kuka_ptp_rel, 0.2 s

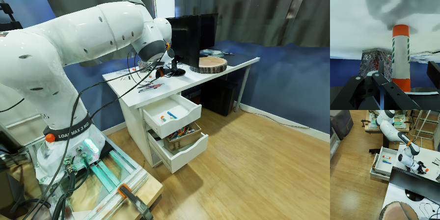R joints -19 79 56 -82 12 158 -98, 710 396 66, 14 85 -51, -99 15 -2, 66. Camera -40 -475 431, 59 57 -57, 66 -75 -7

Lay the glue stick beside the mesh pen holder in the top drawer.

PTP_REL {A1 0.69, A2 0.01, A3 -0.43, A4 0.79, A5 0.08, A6 -0.39, A7 0.30}
GRIP(66.0)
